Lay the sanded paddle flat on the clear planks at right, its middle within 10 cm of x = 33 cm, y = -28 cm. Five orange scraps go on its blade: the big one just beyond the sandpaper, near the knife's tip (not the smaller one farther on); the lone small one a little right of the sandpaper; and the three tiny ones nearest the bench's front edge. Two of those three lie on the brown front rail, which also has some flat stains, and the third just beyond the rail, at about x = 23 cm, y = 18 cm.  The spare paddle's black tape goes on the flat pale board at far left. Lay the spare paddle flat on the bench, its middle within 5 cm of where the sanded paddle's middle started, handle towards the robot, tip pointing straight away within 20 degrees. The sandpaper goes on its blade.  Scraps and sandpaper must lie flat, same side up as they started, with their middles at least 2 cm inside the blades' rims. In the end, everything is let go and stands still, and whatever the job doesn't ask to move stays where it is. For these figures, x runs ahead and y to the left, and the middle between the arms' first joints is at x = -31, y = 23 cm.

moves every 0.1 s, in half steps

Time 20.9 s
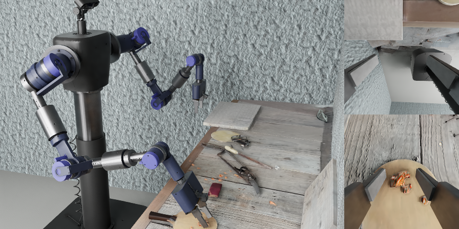C520 R531716553553583482468500405054e410678591 L540698809500600501465501406090e489684834

hold
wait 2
R501480502
R499458504
R490450542501498504500
R479450578501494508500
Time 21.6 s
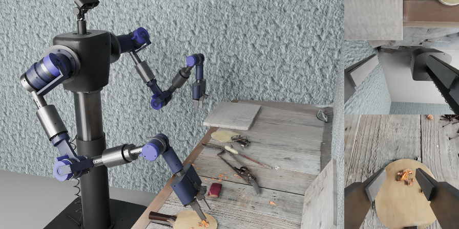C520 R529709559551584483469500405054e412678592 L540698809500600501465501406090e489684834

R473470612502490510495
R470490630502490512495
R467498638502488512495
R466498636502488512500
R466498636503488514500
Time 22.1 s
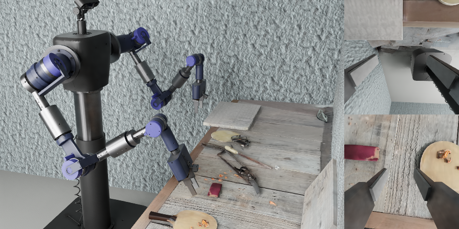C520 R521706593543590490479499402047e414681604 L540698809500600501465501406090e489684834

R467498638503488514500
R467496638502488512495
R467496638502488512495
R467496638502490512495
R467496638502490512500
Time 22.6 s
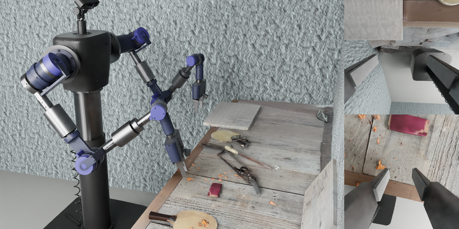C520 R512705629532594495489499401040e418682620 L540698809500600501465501406090e489684834

R467496638503488514495
R467496638503488514500
R473508618502490510500
R476524598502490510500
R486534554500496506500
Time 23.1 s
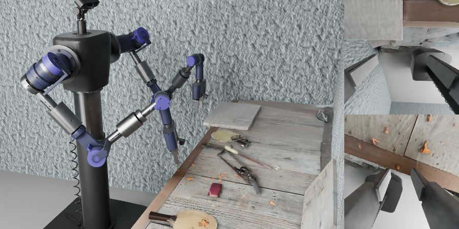C520 R505708659523597500498500400037e420681635 L540698809500600501465501406090e489684834

R494536519
R498520501
R498506501
hold
hold
R504504499500514500495
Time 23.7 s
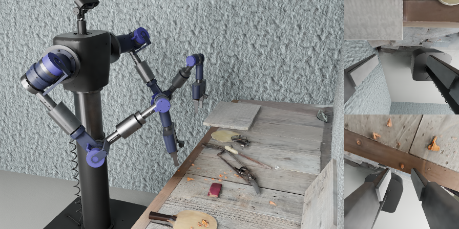C520 R505712660523597499496500400035e419682638 L540698809500600501465501406090e489684834

R506506498500528500495
R508510499500544500495
R510512498500558500495
R508512499500558500495
R506512500500556500495
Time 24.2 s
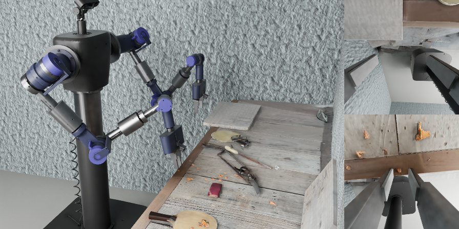C520 R506715659519597489450500413026e419681645 L540698809500600501465501406090e489684834

R505520502500534500500e505496507
R505526502500512500500e501504485
R502522495
R501516497
R500512500500500500495
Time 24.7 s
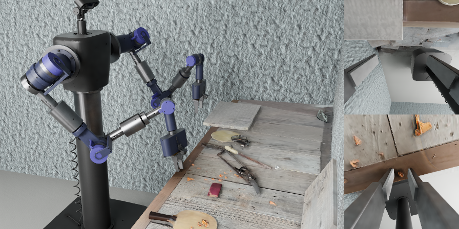C520 R508719659519597487441500419023e419681645 L540698809500600501465501406090e489684834

R500508500500500500495
R500506500500500500495e502502482
R500504500500500500495e503502480
R501502497500500500495
R500500500500500500495
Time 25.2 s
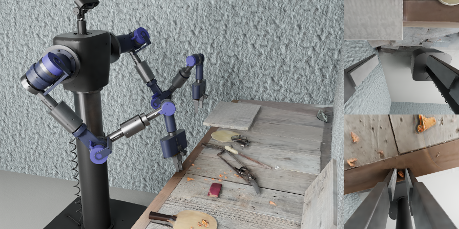C520 R508721660519597487442501419015e419681643 L540698809500600501465501406090e489684834

R500500500500500500495
R500500500500500500495
R500500500500500500495
R500500500500500500495
R500500500500500500495
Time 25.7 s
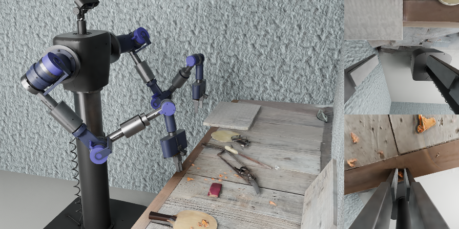C520 R508721660519597487441501419010e419681643 L540698809500600501465501406090e489684834

R499492498500500500495
R499482498500500500507
R500474487
R501468478
R502476476
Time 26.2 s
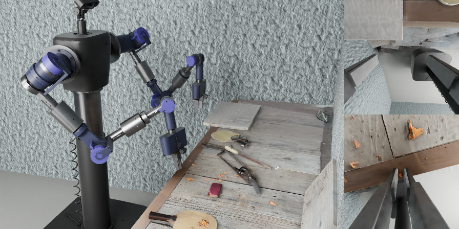C520 R507716656518597487441500419011e421680642 L540698809500600501465501406090e489684834

R501484480
R500494489e506500481
Re503500486
hold
hold
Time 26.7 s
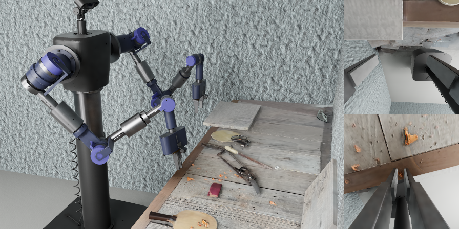C520 R507715654518597487441500419011e422680638 L540698809500600501465501406090e489684834

hold
R500498483
R501498468
R502498435
R502498412
R502498387
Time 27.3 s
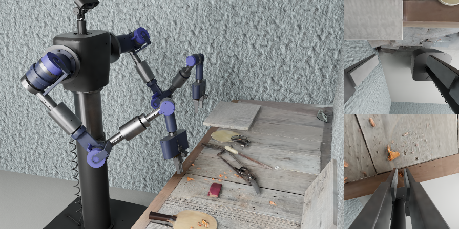C520 R508713639519597487442500419011e422681630 L540698809500600501465501406090e489684834

R502496372
R502496363
R502496365
R502496365
R502496365
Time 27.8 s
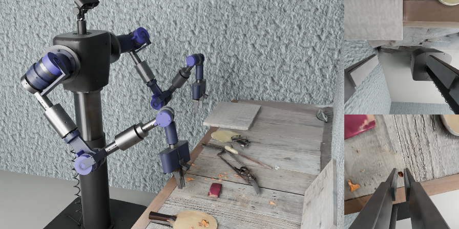C520 R509712604519597487442500419011e420679610 L540698809500600501465501406090e489684834

R502496365
R502496365
R502496365
R502496365
R504496371
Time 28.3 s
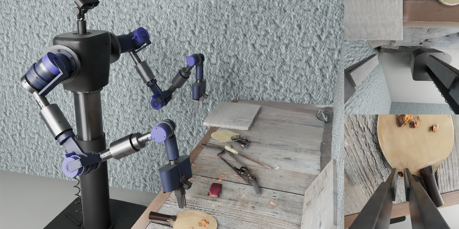C520 R509712569518597487442500419011e418674592 L540698809500600501465501406090e489684834

R504496377
R502508412
R501522444
R500524477
R500518494
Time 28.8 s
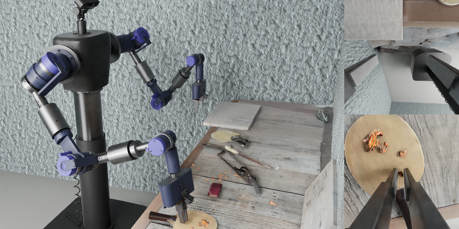C520 R510715553518597486441500419011e418670585 L540698809500600501465501406090e489684834

R500512500
R500508500
R500506500500500500514
R500502500500500500510
hold
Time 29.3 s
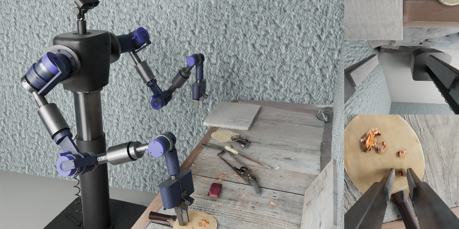C520 R510716552519597486441500419021e417671585 L540698809500600501465501406090e489684834

hold
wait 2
R501482502
R499462504
R501452538500494500500
R507448572500490500500
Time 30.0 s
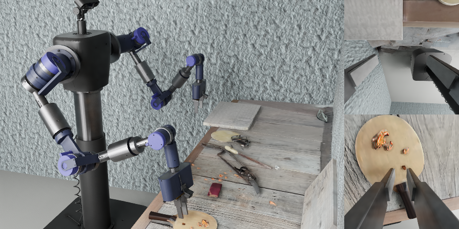C520 R509709558518597487443500418021e419670586 L540698809500600501465501406090e489684834

R509470607500484500500
R510490628500480500500
R511496636500480500500
R509498635500480500500
R510498634500480500505
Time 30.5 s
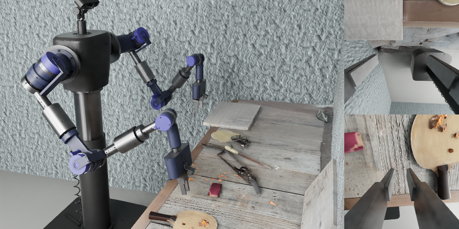C520 R512706591521597490459500409022e422674599 L540698809500600501465501406090e489684834

R510498634500480500505
R509498635502480499500
R509496635502480499500
R509496637500480500500
R511496636500480500500
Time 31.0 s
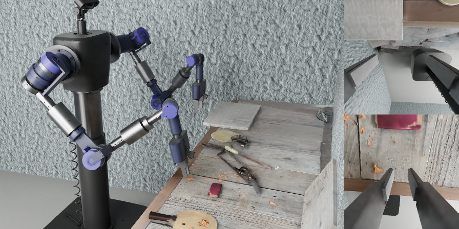C520 R514706626522597495476500403025e427676615 L540698809500600501465501406090e489684834

R511496636500480500505
R509496637500480500505e516496579
R509496637500480500500e515492582
R509496637500480500500
R509496635501480497500
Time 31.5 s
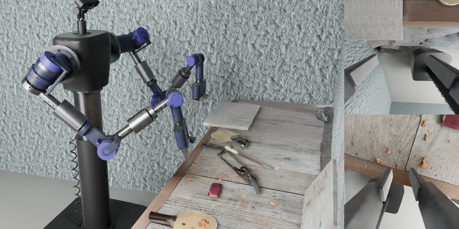C520 R517705662522597499494500400030e431674634 L540698809500600501465501406090e489684834

R509496635501478497500
R507512612500482500500
R508526593500486500500
R503532550500492500500
R500532517
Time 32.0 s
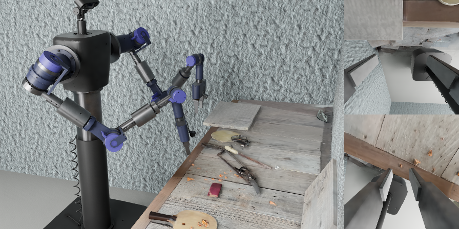C520 R519710685523597502506501400030e433672646 L540698809500600501465501406090e489684834

R501520502e500504487
R500506500e504500488
hold
hold
hold
R511510500500500500495
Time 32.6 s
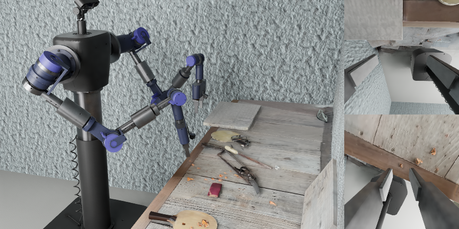C520 R519712685523597502506500400029e432672645 L540698809500600501465501406090e489684834

R522520501500500500495
R517528500500502500495
R511532500
R504526501
R500516500e503500486
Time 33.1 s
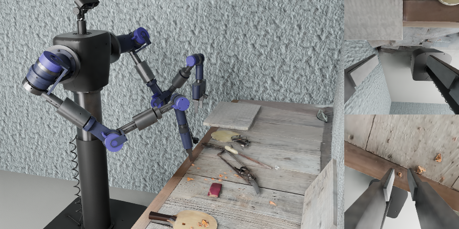C520 R522718685523597502505501400023e433672645 L540698809500600501465501406090e489684834

R500510500500500500495e507500483
R499510498500498500495
R502506499500500500495
R500504500500500500495
R500502500500500500495
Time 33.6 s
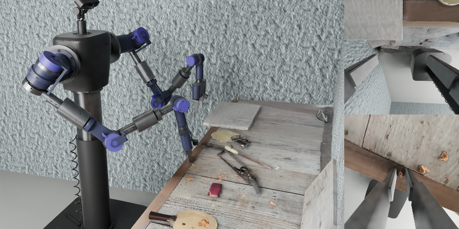C520 R522720685523597502506500400015e433672643 L540698809500600501465501406090e489684834

R500502500500500500495
R500500500500500500495
R500500500500500500495
R500500500500500500495
R500500500500500500495
